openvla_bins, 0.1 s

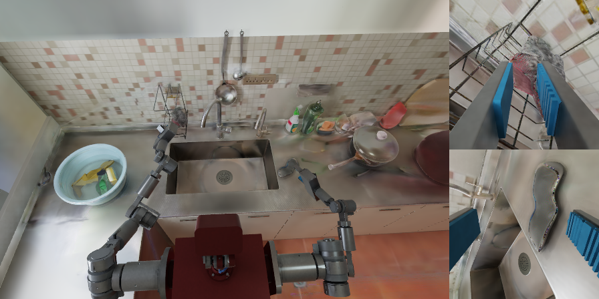R 400 125 1270, -24 -41 88, 45 76 47, 74. L -303 -132 1294, -3 -55 83, 67 -63 -40, 19. Camera 1413, 1 -56 -83

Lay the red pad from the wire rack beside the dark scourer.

128 128 128 128 128 128 255 130 129 130 127 136 115 60
